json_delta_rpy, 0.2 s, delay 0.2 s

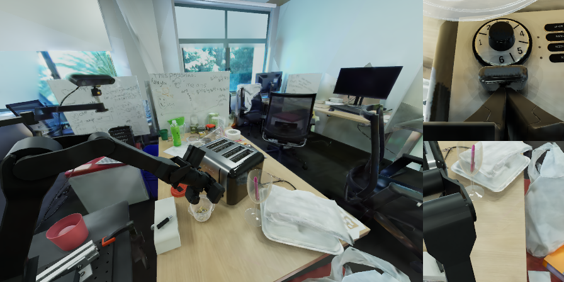R 526 103 103, 73 7 -68, -8 100 1, 0. Camera 297 -275 523, 45 78 -44, 86 -51 -4

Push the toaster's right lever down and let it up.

{"arm": {"position": {"x": -0.5, "y": -0.4, "z": 9.3}, "rotation": {"roll": 0.0, "pitch": 0.1, "yaw": 0.1}}}
